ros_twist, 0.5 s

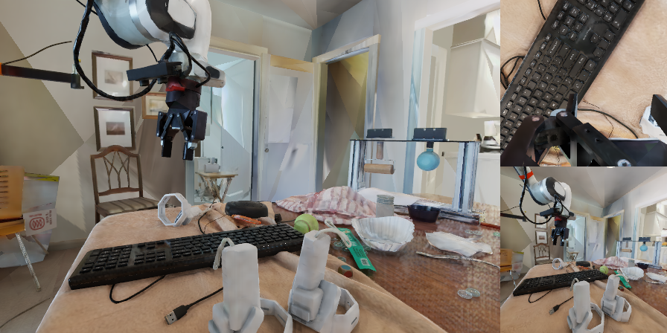R 448 158 210, -10 1 -99, -18 98 3, 75. Camera 186 -389 246, 65 75 -9, 76 -65 2

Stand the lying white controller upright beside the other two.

twist: {linear: {x: 0.066, y: 0.099, z: -0.036}, angular: {x: -0.01, y: 0.01, z: 0.17}}
gripper: {position: 0.075}
